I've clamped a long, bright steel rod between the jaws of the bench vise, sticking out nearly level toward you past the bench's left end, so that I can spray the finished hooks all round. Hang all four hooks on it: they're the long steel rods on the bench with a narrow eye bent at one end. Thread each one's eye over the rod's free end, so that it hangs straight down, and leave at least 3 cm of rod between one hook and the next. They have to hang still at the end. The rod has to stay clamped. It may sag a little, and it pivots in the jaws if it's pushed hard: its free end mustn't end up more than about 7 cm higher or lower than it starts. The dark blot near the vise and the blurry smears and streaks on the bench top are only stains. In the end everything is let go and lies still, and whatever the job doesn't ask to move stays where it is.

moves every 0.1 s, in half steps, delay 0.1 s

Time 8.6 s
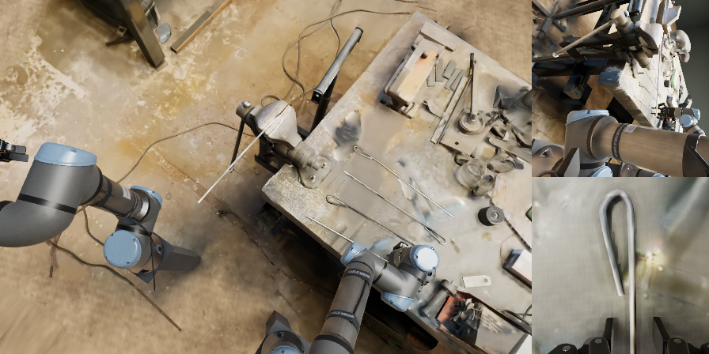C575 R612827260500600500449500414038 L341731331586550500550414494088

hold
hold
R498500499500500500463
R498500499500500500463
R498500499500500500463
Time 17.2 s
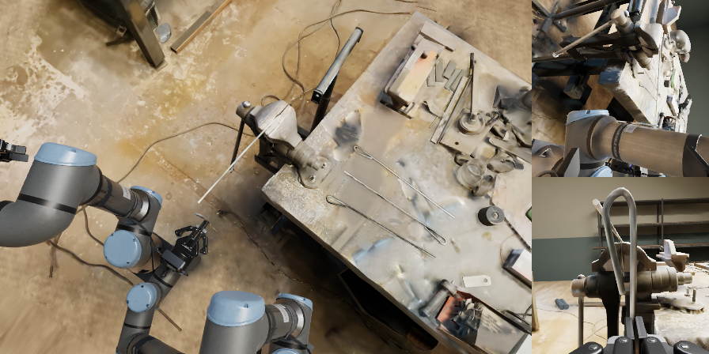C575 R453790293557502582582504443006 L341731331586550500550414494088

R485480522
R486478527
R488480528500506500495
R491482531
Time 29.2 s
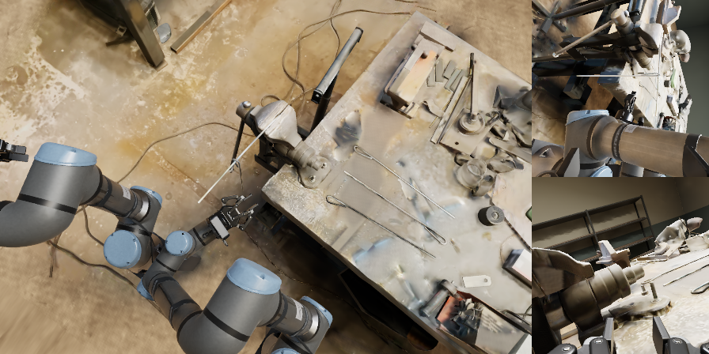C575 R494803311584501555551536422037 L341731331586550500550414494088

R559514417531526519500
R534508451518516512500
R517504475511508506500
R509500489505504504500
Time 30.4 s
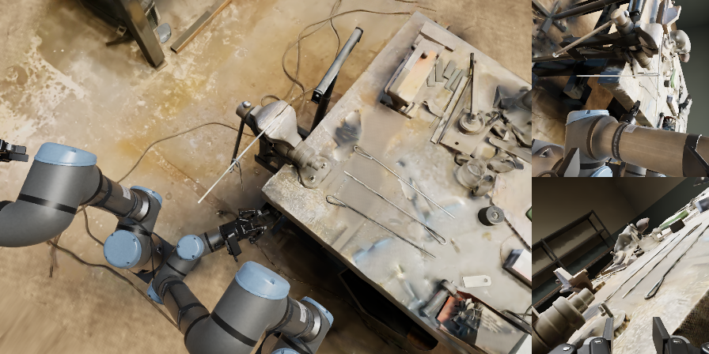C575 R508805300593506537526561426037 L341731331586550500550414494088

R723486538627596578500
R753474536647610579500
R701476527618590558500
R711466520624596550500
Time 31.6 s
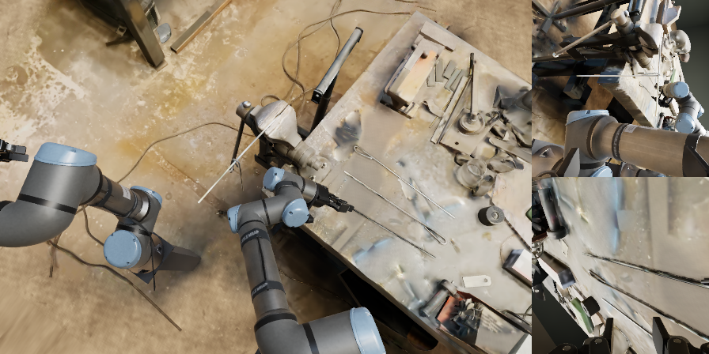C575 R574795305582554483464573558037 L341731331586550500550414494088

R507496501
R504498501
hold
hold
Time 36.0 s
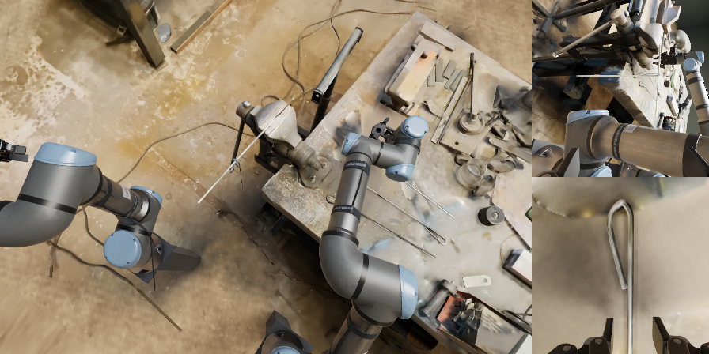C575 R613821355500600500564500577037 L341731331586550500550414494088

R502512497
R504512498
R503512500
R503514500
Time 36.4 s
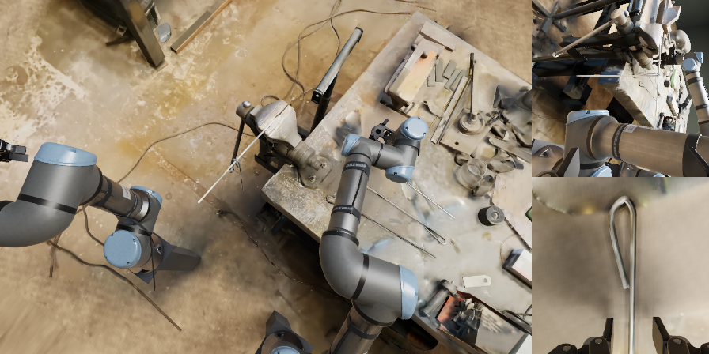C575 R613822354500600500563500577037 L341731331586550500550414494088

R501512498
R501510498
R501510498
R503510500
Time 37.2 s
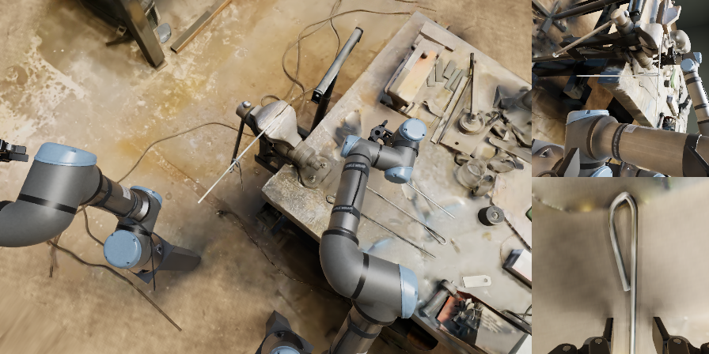C575 R613825354500600500563500577037 L341731331586550500550414494088

R503510500
R503510500
R503510500
R503508500
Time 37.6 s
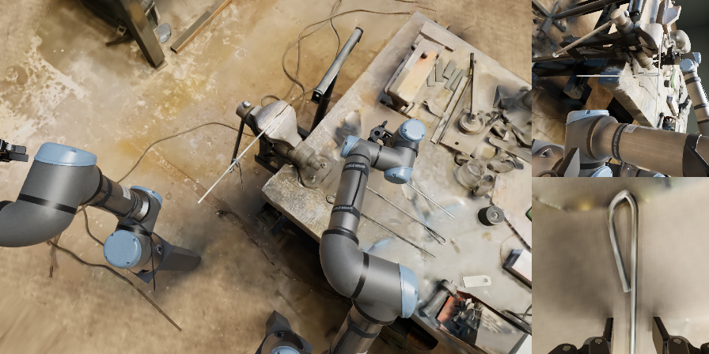C575 R613826354500600500563500577037 L341731331586550500550414494088

R500506500
R500504500
hold
hold
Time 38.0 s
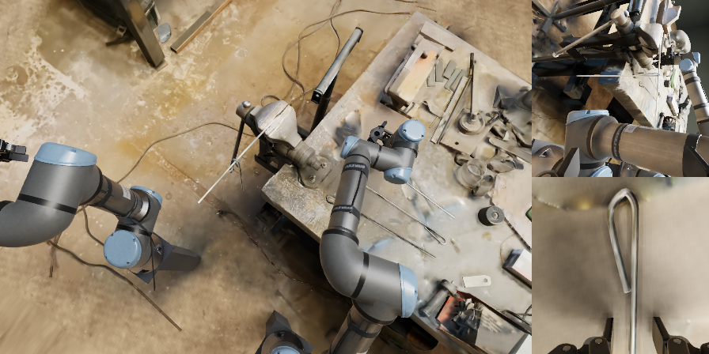C575 R613826354500600500563500577037 L341731331586550500550414494088

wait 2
R502500501500500500463
R502500501500500500463
R502500501500500500463
hold
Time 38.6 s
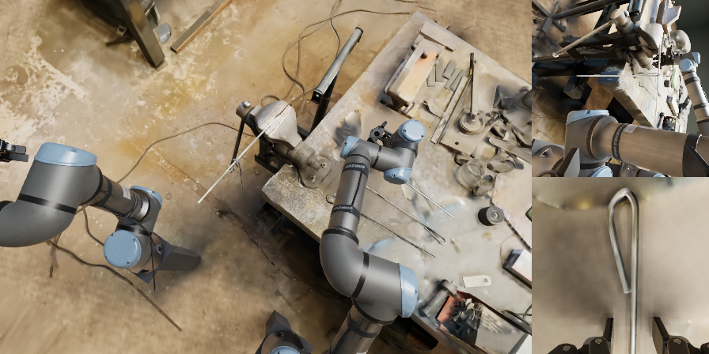C575 R613827354500600500563500577032 L341731331586550500550414494088

R501500498500500500474
R501500498500500500488
R501500498500500500495
R501500498500500500495
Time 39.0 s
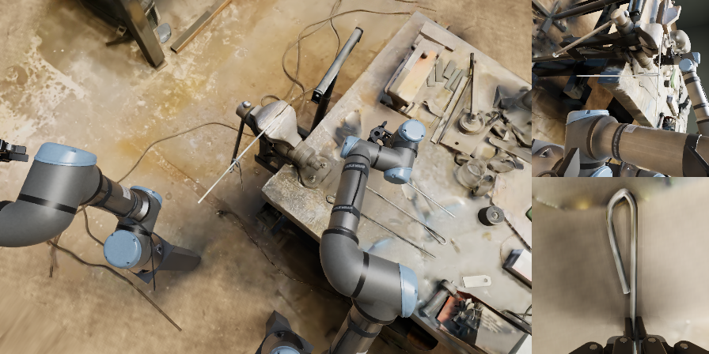C575 R613827354500600500563500577006 L341731331586550500550414494088

R500500500500500500495
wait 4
R498488499
R498476499
R498470499
R499458502
R500452503
R500454503
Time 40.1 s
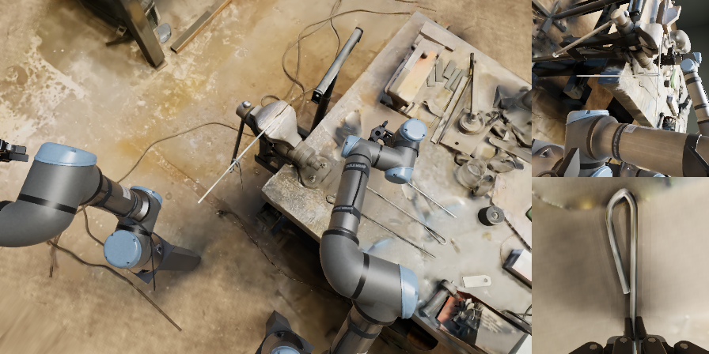C575 R613824354500600499563501577006 L341731331586550500550414494088

R500464503
R500474503
R500482503
R500488503
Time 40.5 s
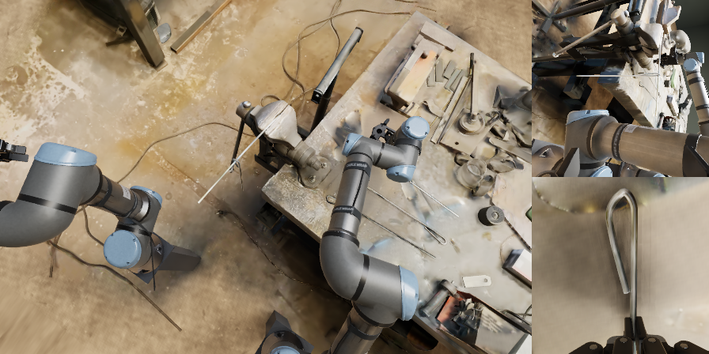C575 R613820354500600499563501577006 L341731331586550500550414494088

R500492503
R502496501
hold
hold
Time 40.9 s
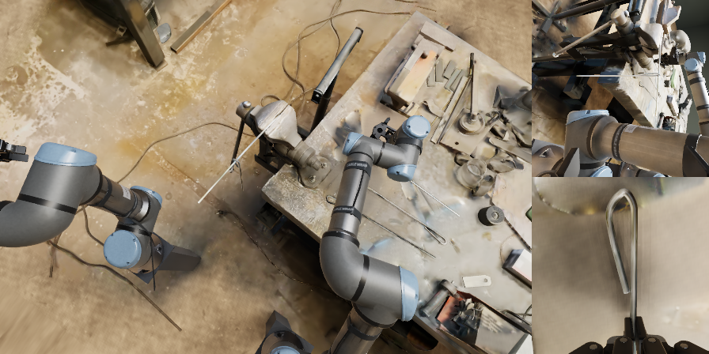C575 R613819354500600500563500577006 L341731331586550500550414494088

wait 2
R498500493497498498495
R492490478491488493495
R485476452480472487495
R473458422467452481495
R468434393453432475495
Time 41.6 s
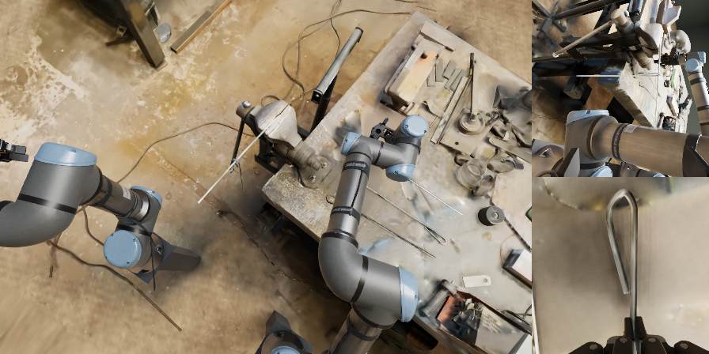C575 R613818352503600496560501580006 L341731331586550500550414494088

R466410366440414470495
R467386346428400468495
R473362335418390468495
R479342334410382469495
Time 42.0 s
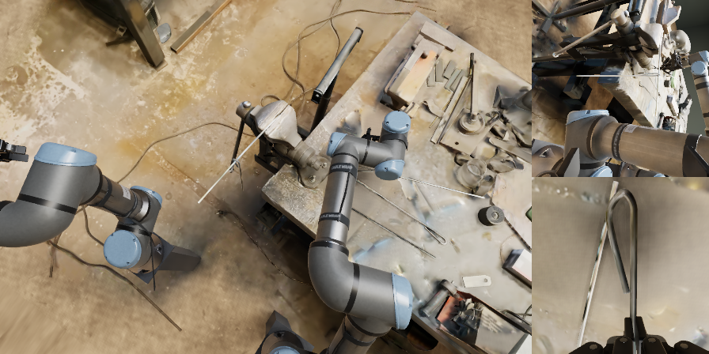C575 R609808337519596477531516594006 L341731331586550500550414494088

R487328344406380471495
R491324360403384474495
R496328379408392478495
R498342403415404481495
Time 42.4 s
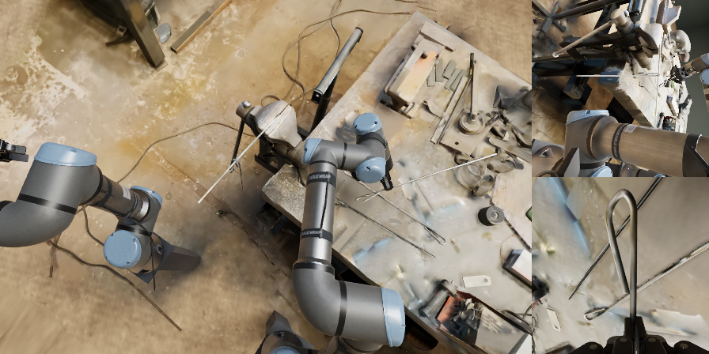C575 R607788318546579460490550586006 L341731331586550500550414494088

R500366426428422484495
R500400449445442489495
R501436470463464491495
R501464483478478495495
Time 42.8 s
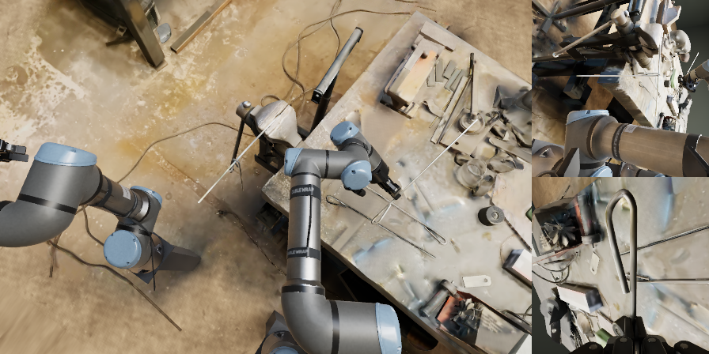C575 R607771308566562457469574559006 L341731331586550500550414494088

R499482492488490498495
R498492496494494498495
R500496497
hold
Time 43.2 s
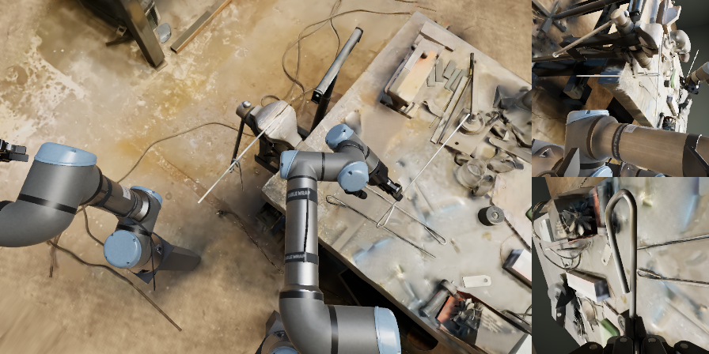C575 R607768306569558458466578552006 L341731331586550500550414494088

R492498504497498500495
R467494512497492500495
R429488528494482501495
R383478545490470503495
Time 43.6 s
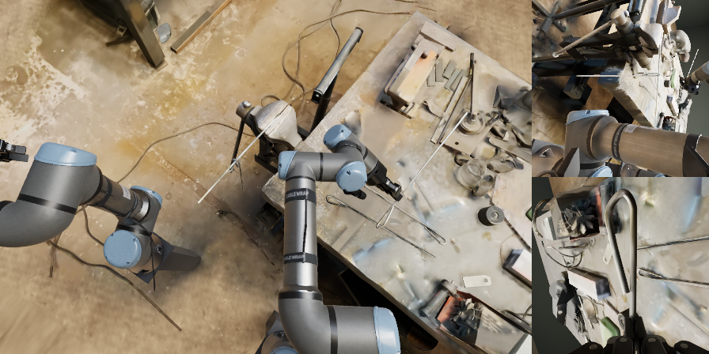C575 R605768307570557458465579550006 L341731331586550500550414494088

R333470556486458502495
R286462562482446501495
R244454562477434500495
R293462545481446498495
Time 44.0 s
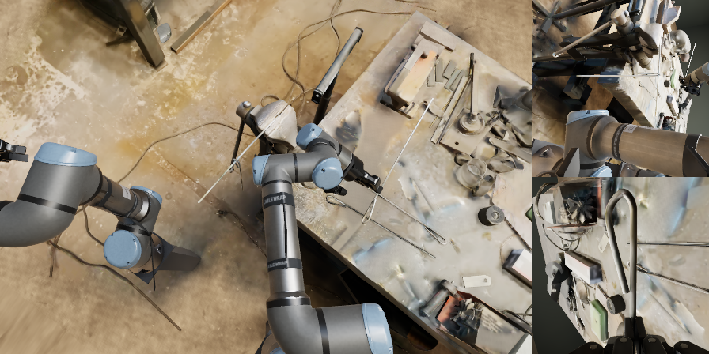C575 R587764313576556467457581540006 L341731331586550500550414494088

R268458535480440497495
R245454519477432494495
R292462511481446495495
R262456497479436494495
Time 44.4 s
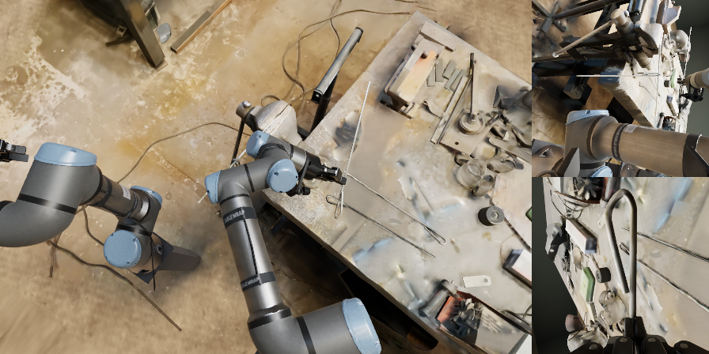C575 R558759318583552483451585520006 L341731331586550500550414494088

R240452479476430491495
R290462478481442492495
R266456459477434490495
R254452439477428487495
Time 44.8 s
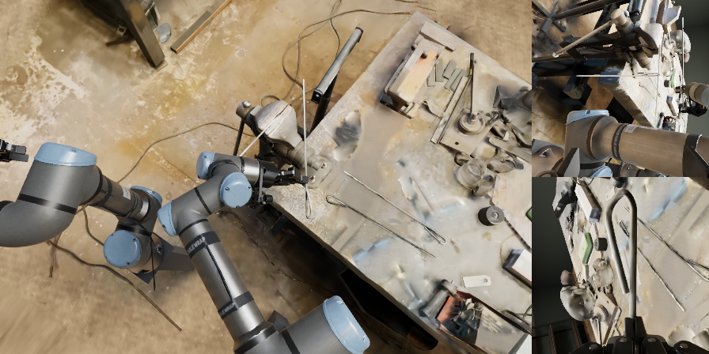C575 R530754317587549502451587498006 L341731331586550500550414494088

R303462448483442489495
R290458430483434486495
R288456413482430483495
R279454395482424481495
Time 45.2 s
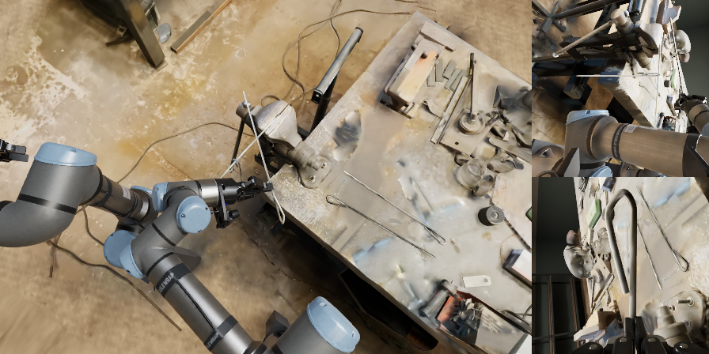C575 R503748311586546522459589479006 L341731331586550500550414494088

R283452381481422479495
R301454377483424479495
R327458380485432480495
R357464391489440481495
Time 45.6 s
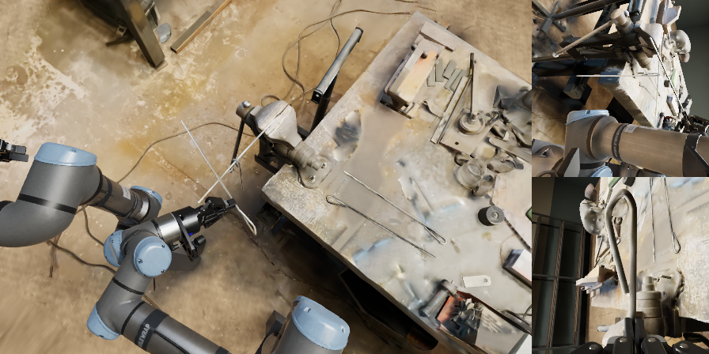C575 R477743297579541545476589461006 L341731331586550500550414494088

R389472409491452485495
R421480432494466488495
R451488456496478492495
R473494476498488496495
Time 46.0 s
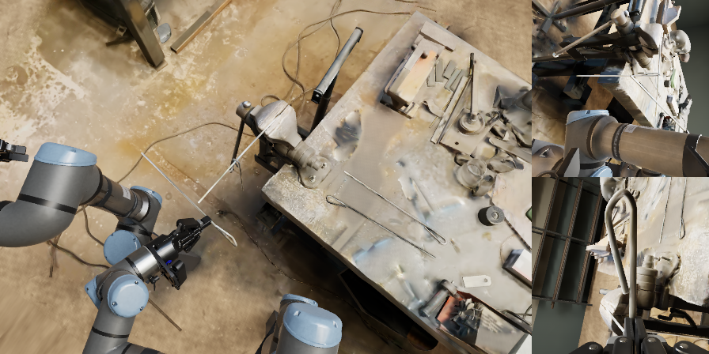C575 R463739286570538560491588454006 L341731331586550500550414494088

R486498489498494499495
R494500495
hold
hold
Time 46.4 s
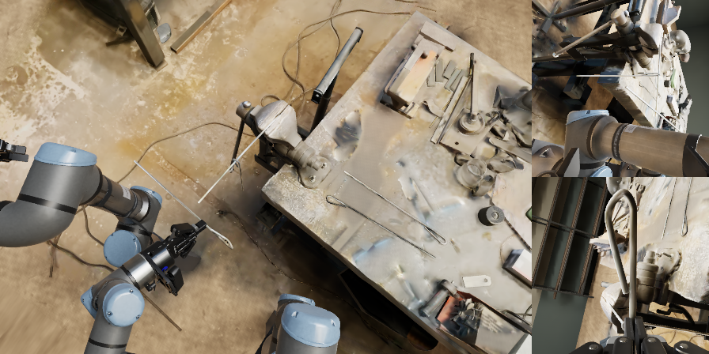C575 R460738284568538563495588453006 L341731331586550500550414494088

hold
R496508502498498496495
R490528510492492481495
R481558518482482462495
R469594529470472438495
R464628538459464416495
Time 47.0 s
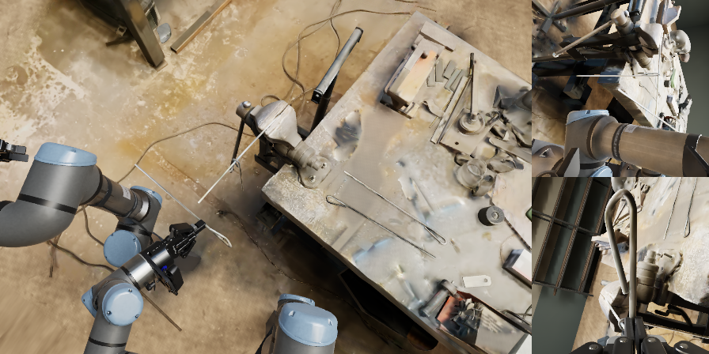C575 R459741285569535564502587450006 L341731331586550500550414494088

R464656543449458398495
R468676543441456384495
R478684541439456377495
R488682537439458377495
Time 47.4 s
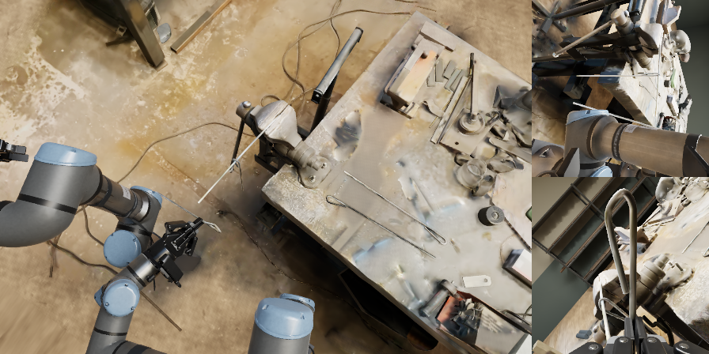C575 R455758289569521570542566438006 L341731331586550500550414494088

R499668530443464385495
R504644524451470402495
R508608516463478424495
R507572511476486450495
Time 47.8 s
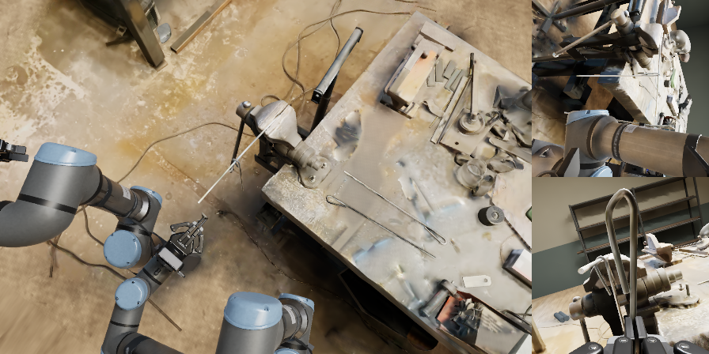C575 R454779293563507577574523437006 L341731331586550500550414494088

R505542507485492470495
R503522502492496484495
R502512501496498492495
R502506501
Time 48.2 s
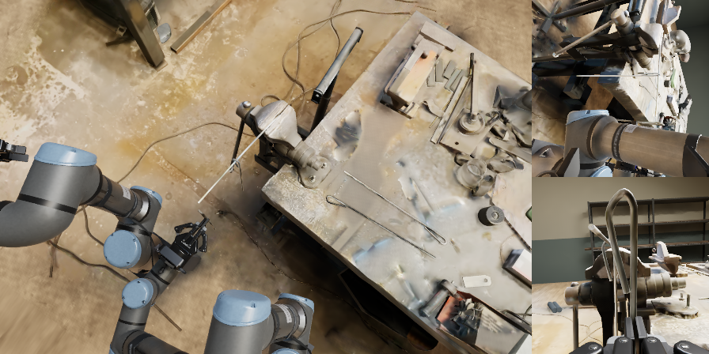C575 R454785294561503579579505439006 L341731331586550500550414494088

hold
hold
hold
hold
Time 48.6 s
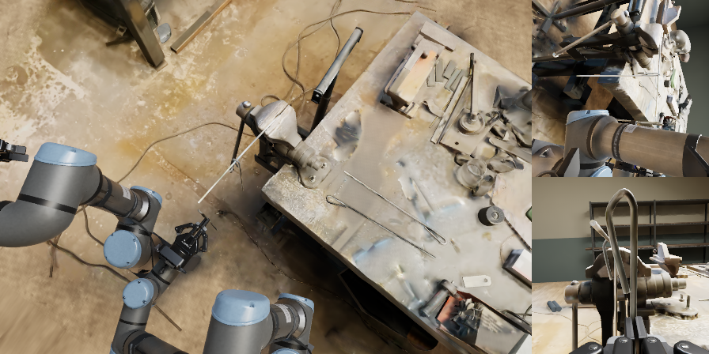C575 R455786294560503580580504440006 L341731331586550500550414494088

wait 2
R492498507
R484500513
R479500519
R477500523
R477500525
R480500525
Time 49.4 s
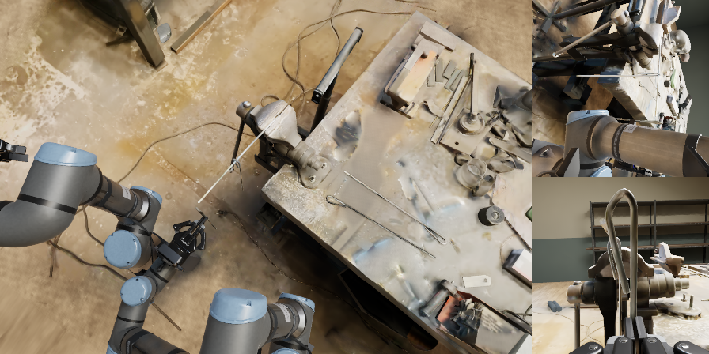C575 R453786296560502580580504440006 L341731331586550500550414494088

R484502523
R490502523
R495502522
R502502520
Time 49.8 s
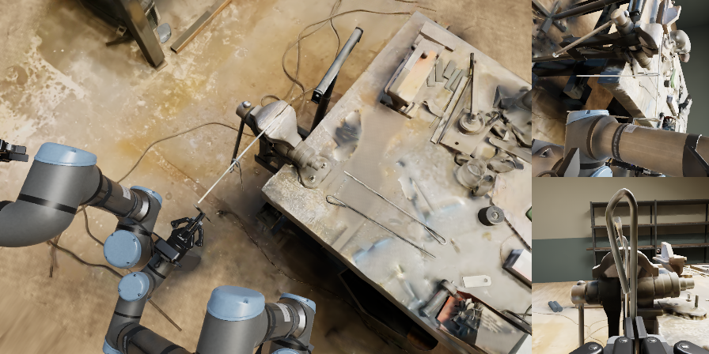C575 R451786299560503580580504440006 L341731331586550500550414494088

R508502519
R511502519
R511502519
R513502518
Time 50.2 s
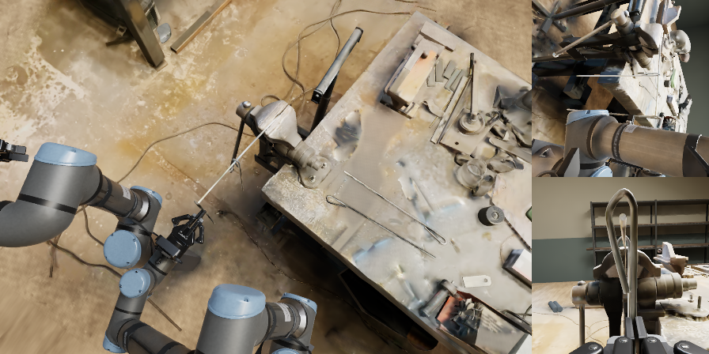C575 R451786302560502580580504440006 L341731331586550500550414494088

R513502518
R513502518
R517502521
R520502526
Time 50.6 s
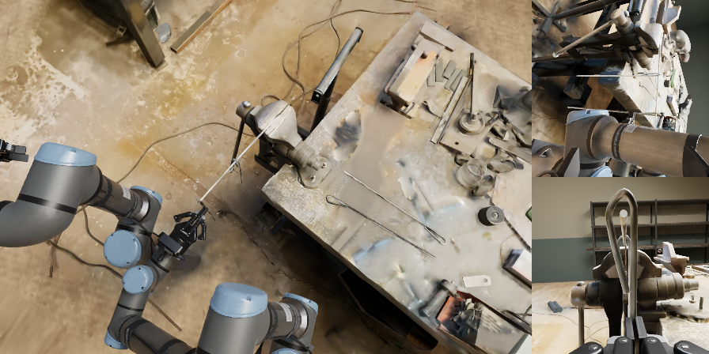C575 R453787304560502580580504440006 L341731331586550500550414494088

R523504529
R525504533
R527504534
R527504534
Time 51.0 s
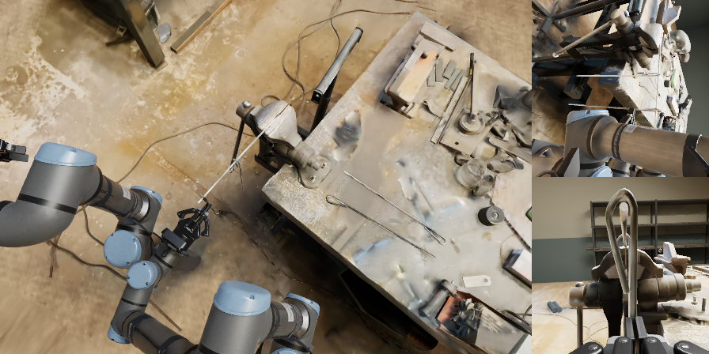C575 R456787307560502580580504440006 L341731331586550500550414494088

R527504534501502498495
R527502534
R527504534
R527504534
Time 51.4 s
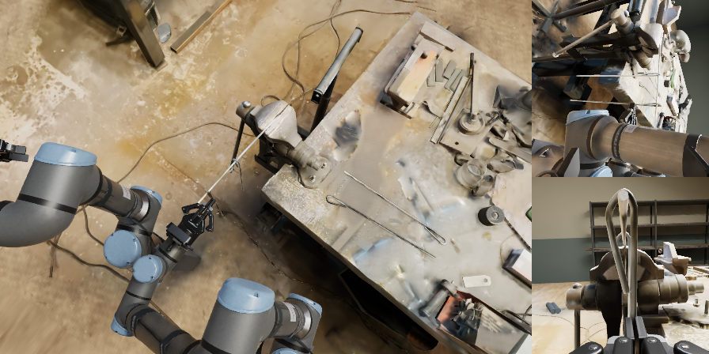C575 R459788311561502579579503439006 L341731331586550500550414494088

R527504534
R527504534502502501495
R527504534
R527504534
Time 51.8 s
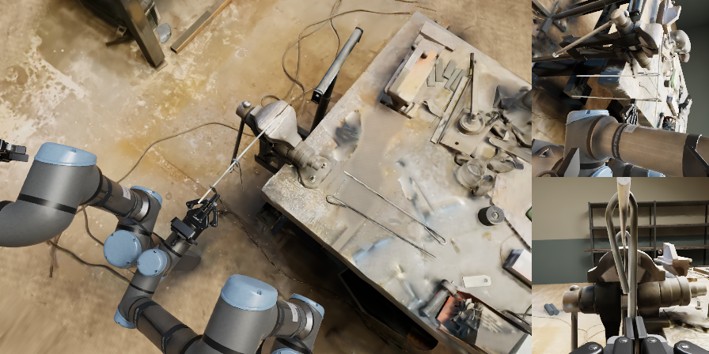C575 R462788315561502579579503439006 L341731331586550500550414494088

R519502528
R518502525
R517502524
R515502522
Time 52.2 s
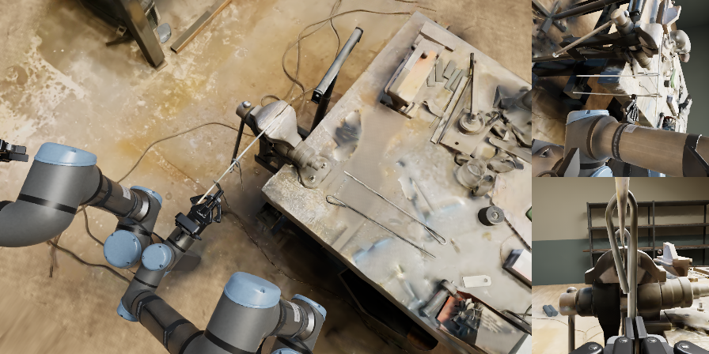C575 R465789319562501579579504438006 L341731331586550500550414494088

R515504522
R514504521
R514504521
R512504517
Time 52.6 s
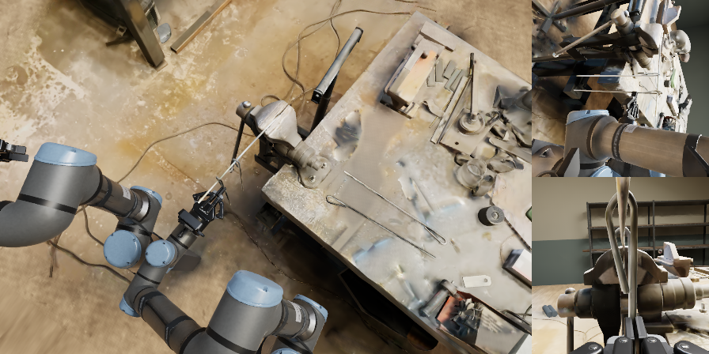C575 R467789322562501579579504438006 L341731331586550500550414494088

R510504516
R509506515
R510506513
R508506512
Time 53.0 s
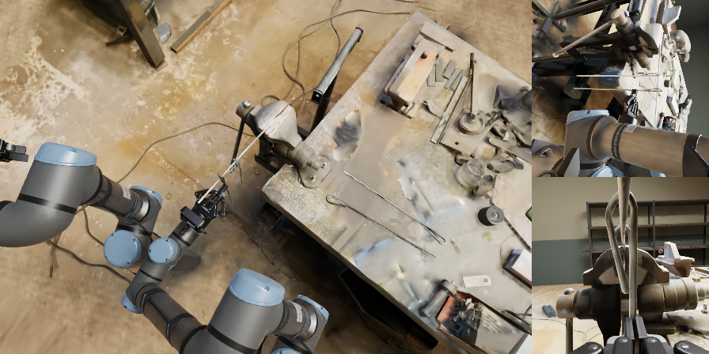C575 R469790324562501579579504438006 L341731331586550500550414494088

R508506512
R507506511
R505504509
R505504507
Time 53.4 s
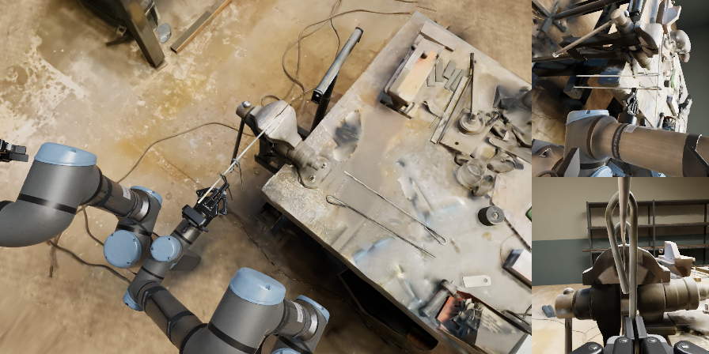C575 R470790325562501579579504438006 L341731331586550500550414494088

R505504507
R503504505
R503506505
R502506507
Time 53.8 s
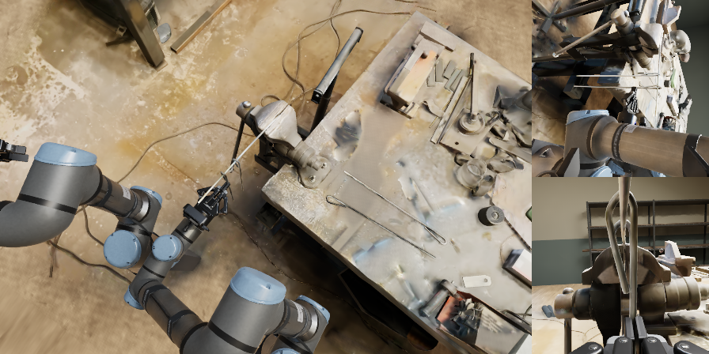C575 R470791326562501579579504438006 L341731331586550500550414494088

R502506507
R502504507
R503504505
R503504505
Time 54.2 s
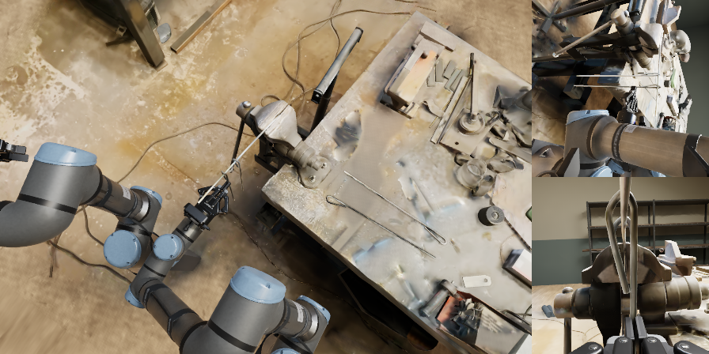C575 R471792327562501579579504438006 L341731331586550500550414494088

R503504505
R503504505
R503504505
R503504505
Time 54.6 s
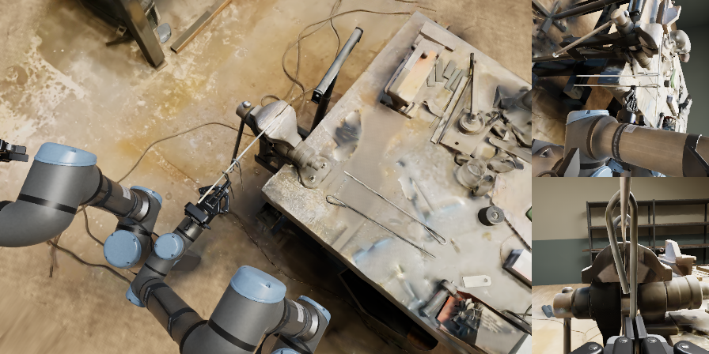C575 R471792327562501579579504438006 L341731331586550500550414494088

R502502504
hold
hold
hold
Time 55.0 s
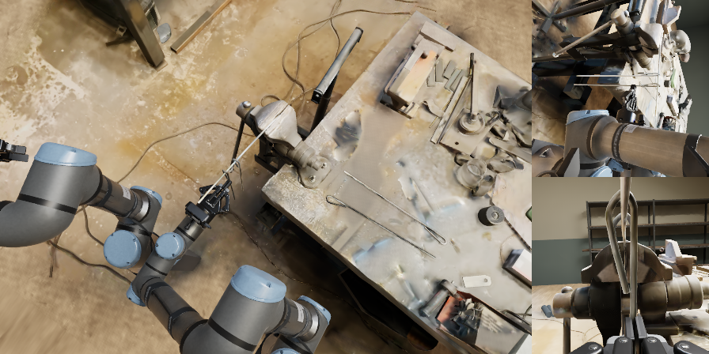C575 R471792328562501579579504438006 L341731331586550500550414494088

hold
R499500502501500498531
R500500500501500498531
R499500502501500498531
R497500500500500500531
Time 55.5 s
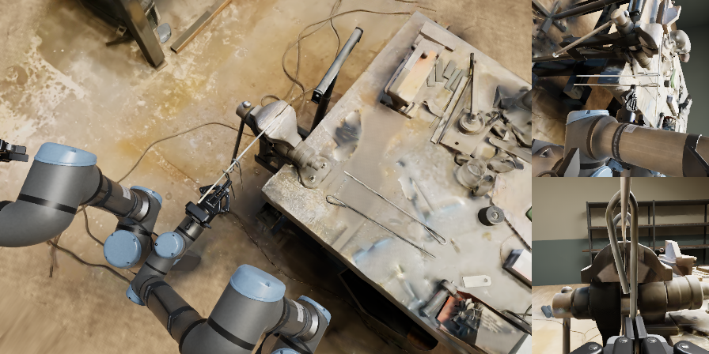C575 R471793328562501579579504438010 L341731331586550500550414494088

R500500500500500500522
R500500500500500500508
hold
hold
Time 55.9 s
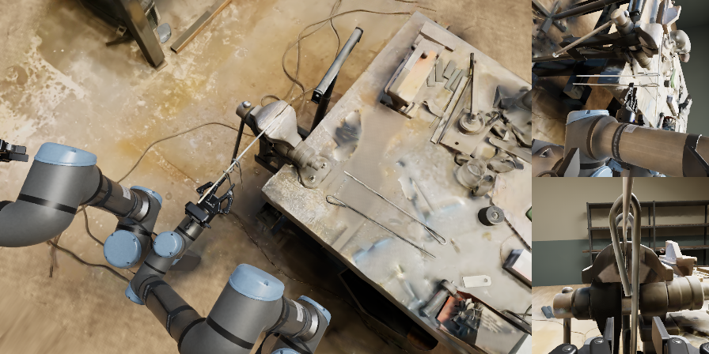C575 R471793328562501579579504438037 L341731331586550500550414494088

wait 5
R495492491
R491486483
R487478474
R484472469
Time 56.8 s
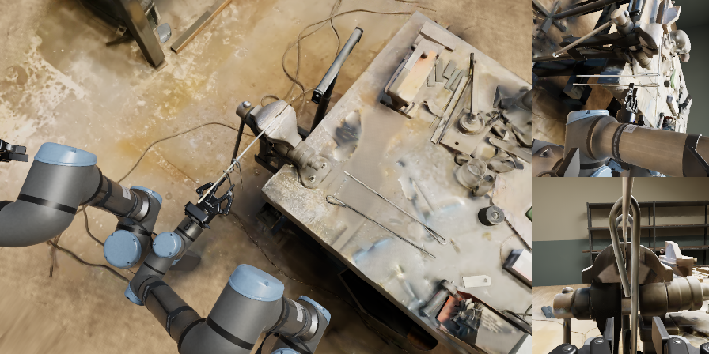C575 R471792327562501579579504438037 L341731331586550500550414494088

R483470466
R483470466
R487476474
R491484483
